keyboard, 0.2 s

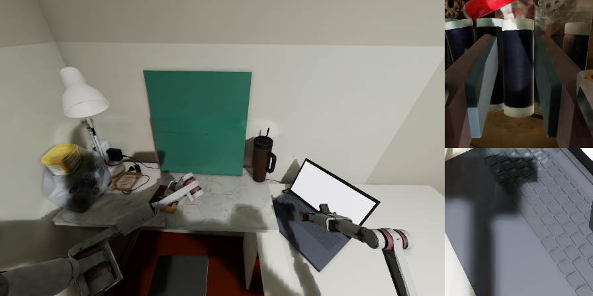R 378 667 478, -4 68 73, 100 2 3, 78. L -269 742 598, -45 83 33, 85 50 -12, 21. Base. Camera 774, 0 57 82, 100 0 0

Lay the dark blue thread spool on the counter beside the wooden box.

L> a2 f3 w2 x1
